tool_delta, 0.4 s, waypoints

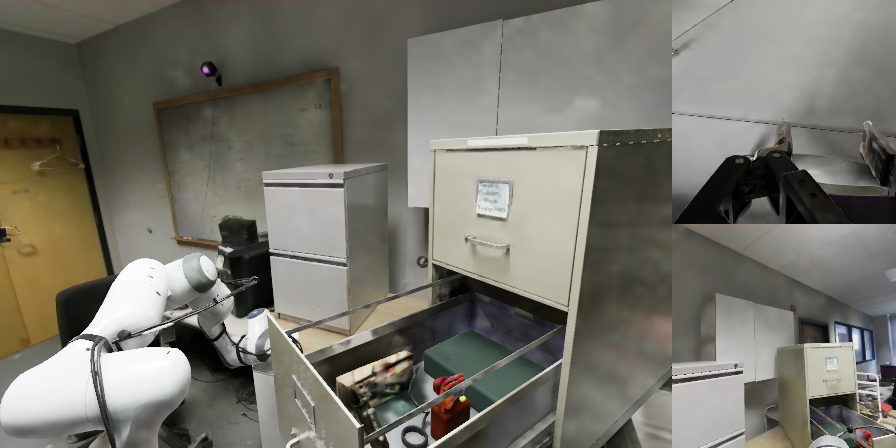R -189 863 1093, 35 92 18, -80 19 56, 58. Camera 764, -1 23 97, 100 5 0

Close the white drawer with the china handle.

R534495453499499500501
